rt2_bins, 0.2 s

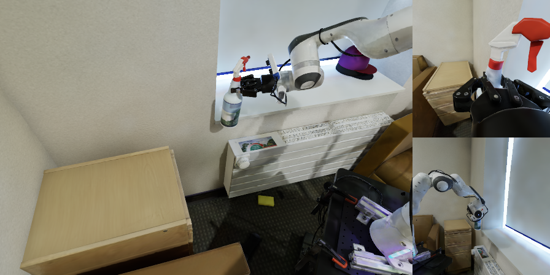R 703 -214 278, 87 47 -16, 47 -88 -1, 40. Camera 387 560 822, 35 -61 -71, -86 -51 1

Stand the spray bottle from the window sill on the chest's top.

0 134 148 127 127 128 134 254
